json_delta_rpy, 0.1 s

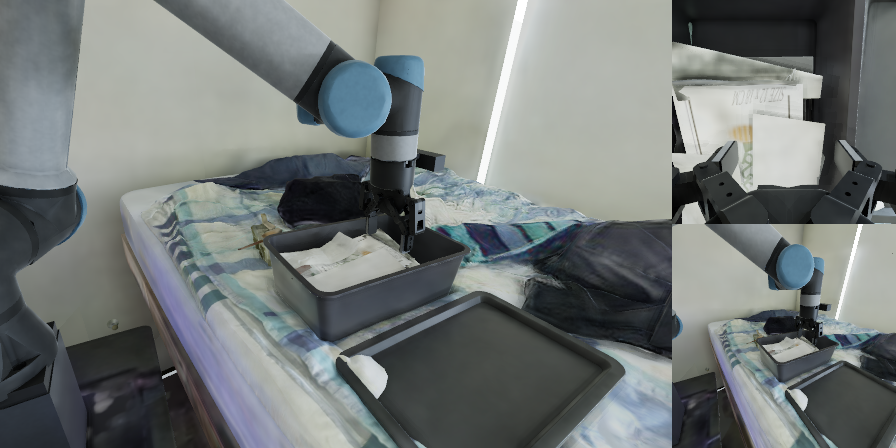R 585 -119 172, 7 0 -100, 1 -100 0, 85. Camera 190 -513 422, 53 76 -38, 83 -56 6

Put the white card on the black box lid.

{"arm": {"position": {"x": -0.1, "y": -0.3, "z": -3.3}}}
